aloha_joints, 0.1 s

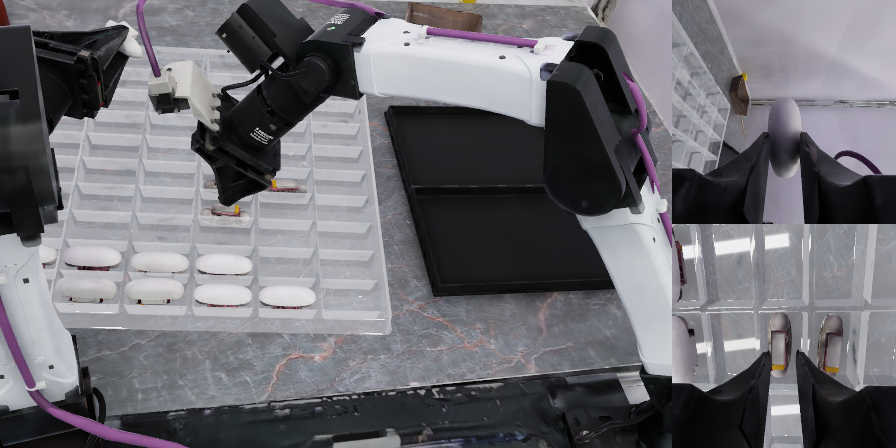R joints 52 135 114 -40 -19 -29, 309 150 57, 3 57 -82, 100 -7 -2, 21. L joints 11 94 26 66 29 -90, 407 271 181, 95 -30 -1, 2 1 100, 22. Camera -266 190 713, 61 -20 -77, -12 -98 16
[0.197, 1.636, 0.462, 1.158, 0.505, -1.566, 0.25, 0.899, 2.357, 1.997, -0.701, -0.331, -0.510, 0.24]

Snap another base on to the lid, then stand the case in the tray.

[0.197, 1.636, 0.462, 1.158, 0.505, -1.566, 0.00, 0.897, 2.378, 2.009, -0.715, -0.359, -0.496, 0.22]
